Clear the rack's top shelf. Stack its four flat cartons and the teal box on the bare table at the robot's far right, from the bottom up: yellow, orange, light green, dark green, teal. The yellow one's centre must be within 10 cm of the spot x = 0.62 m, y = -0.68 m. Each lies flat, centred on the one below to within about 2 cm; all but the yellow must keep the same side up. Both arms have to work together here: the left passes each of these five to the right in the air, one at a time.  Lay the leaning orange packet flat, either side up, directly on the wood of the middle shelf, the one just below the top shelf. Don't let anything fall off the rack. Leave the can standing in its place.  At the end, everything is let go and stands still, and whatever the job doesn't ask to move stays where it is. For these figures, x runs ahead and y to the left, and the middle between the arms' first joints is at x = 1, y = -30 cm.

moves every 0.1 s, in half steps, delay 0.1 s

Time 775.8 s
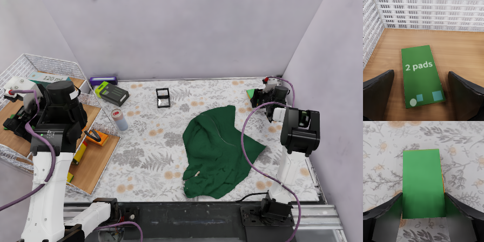C556 R595715429485543589599502516056 L383617332402507518518502598084

R504498514510496498490 L500504503
R504504511507496498490 L500504503
R502506510506496499490 L500504503
R502506507 L500504503
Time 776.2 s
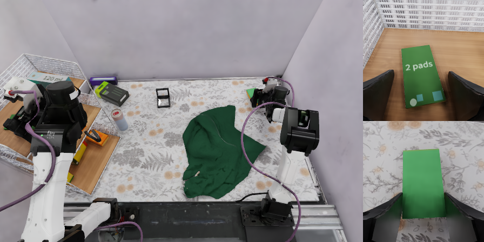C556 R595715430485541590599501516056 L383617332402507518518502598084

R503506505 L500502503
R503506503 L500502503
R503506503 L500502503
R503506503
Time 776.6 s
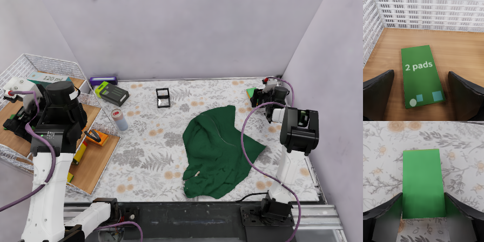C556 R595715431485540591599501516056 L383617332402507518518501598084

R503506503
R503506503
R502506501
R501506498
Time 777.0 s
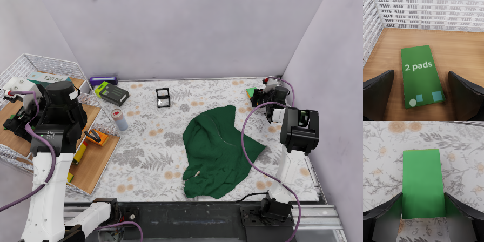C556 R595715431484539591598501517056 L383617332402507518518501598084

R501506498
R501506498
R501506498
R500504497
R500504497
R500504497
R500504497
R500504497
R500504497
R500504497
R500504497
R500504497
R500504497
R500504497
R500504497
R500504497
R500504497498500499525 L500500500500498500460
R500504497498500499525 L500500500500498500460
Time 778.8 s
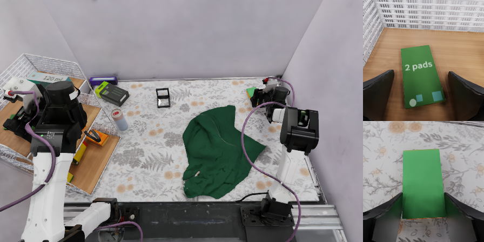C556 R595715431483538591598500518056 L383617332402507519519501598079

R500504497498500499524 L501500498499498502460
R502496501 L499498494502498501460
R502480510508500496500 L501498493502498501460
R501474511511500496500 L500500497500498500460
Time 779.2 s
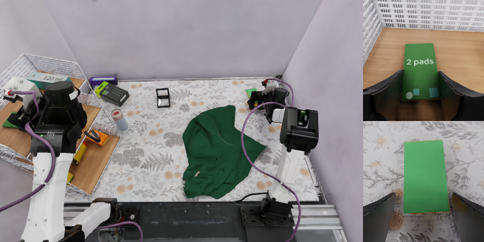C556 R595719430483543588598503518080 L383617332402507519519501598052

R501474511510500498500 L500500500
R502462504510500498500 L500492497
R504452495510500498500 L501482493
R502428478507498498500 L502458494502502501490
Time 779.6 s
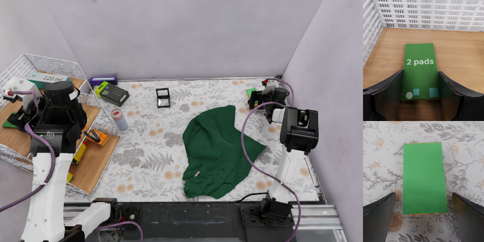C556 R595718430483543589598502518080 L383617332402507519519502598052

R502402463507498498500 L503436497504504501490
R485380456510488498512 L512426502510510501490
R466378453511480499512 L519430505510516501490
R450404453507474501509 L525446511506520499490
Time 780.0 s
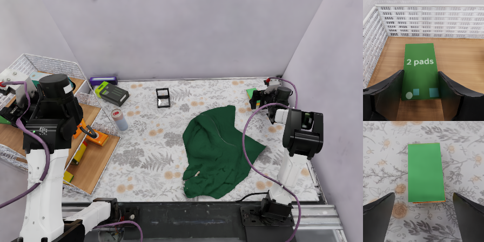C556 R596712426484542589598501517083 L383611331402507519519504598052

R434434445500468503500 L534462518504526498490
R422450440495462503500 L543472523506530499490
R413450435495460503500 L551482530507534498490
R425452450497466503500 L539488525507528498490
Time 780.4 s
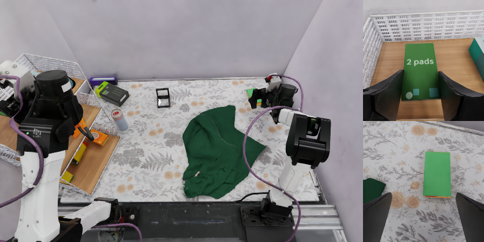C556 R590700419474540588596499529092 L389605334405507531532504595052

R419448448500464503500 L539488522507526498490
R417448446500462503500 L542486522508528496490
R412448437497458503500 L553484526510534498490
R423452446497464503500 L542486522511528496490
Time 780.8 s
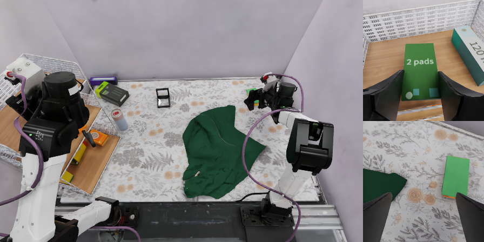C556 R581694414462540584591499542092 L395605338410508544544506589052

R422450443497464503500 L542484522511528496490
R421452439497464503500 L543484523512528495490
R413448433496460505500 L554484532512534495490
R424452442499466504500 L545486530512528495490
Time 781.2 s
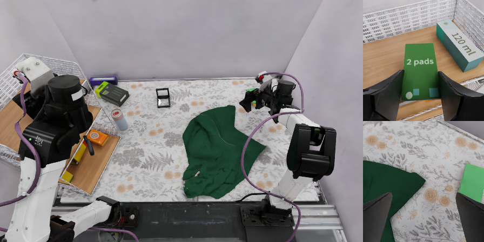C556 R572688408451540577584499554092 L401605340417508555556507583052

R424450439499464504500 L547484531512528495490
R422450437497462503500 L548484530514530493490
R414446431496460505500 L557482535512536492490
R428446443499464504500 L547482528512530492490
